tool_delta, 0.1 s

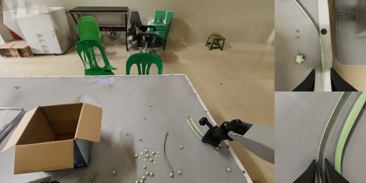R 377 676 421, -27 90 33, 76 -1 65, 14. L -152 652 115, 50 87 -1, -3 1 -100, 23. Base. Camera 693, 0 63 78, 100 -1 0

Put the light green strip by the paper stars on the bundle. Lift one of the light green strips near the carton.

R497497496501499501501 L500500500500500500501 B500500500
